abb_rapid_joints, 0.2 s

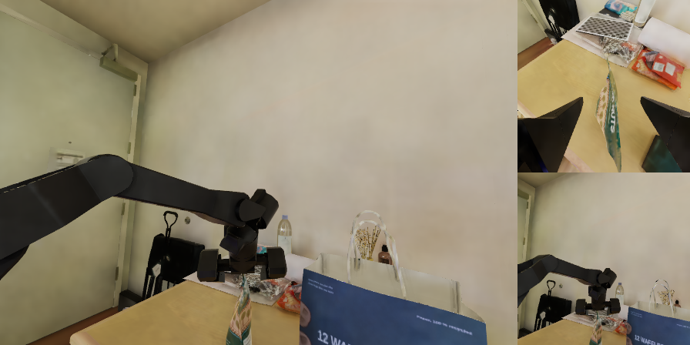R joints -13 113 100 -40 -25 -32, 514 -48 185, 63 28 -72, 45 -89 4, 86. Camera 72 -258 398, 92 37 9, 37 -93 3
MoveAbsJ [-13.3,113.4,100.0,-39.7,-24.8,-32.5], vmax, fine, tool0;
g_MoveTo 86.0;

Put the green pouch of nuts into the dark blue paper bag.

MoveAbsJ [-13.1,113.8,99.5,-38.7,-24.7,-32.5], vmax, fine, tool0;
